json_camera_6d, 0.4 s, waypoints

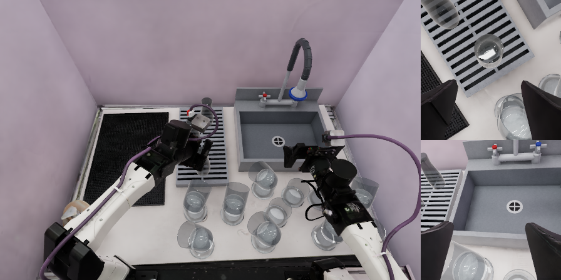R 283 25 791, -14 -73 67, 98 -1 20, 85. L -52 43 828, 37 -19 91, 87 42 -27, 73. Camera 934, 1 -57 -82
{"right": {"position": [0.283, 0.025, 0.791], "rotation": [0.142, -0.683, -0.717, 0.980, -0.005, 0.200], "gripper": 0.085}, "left": {"position": [-0.052, 0.043, 0.828], "rotation": [0.328, -0.889, -0.320, 0.868, 0.418, -0.269], "gripper": 0.073}}

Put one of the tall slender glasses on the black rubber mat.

{"right": {"position": [0.283, 0.025, 0.791], "rotation": [0.143, -0.683, -0.717, 0.980, -0.005, 0.200], "gripper": 0.085}, "left": {"position": [-0.053, 0.056, 0.858], "rotation": [0.363, -0.900, -0.242, 0.862, 0.423, -0.280], "gripper": 0.072}}
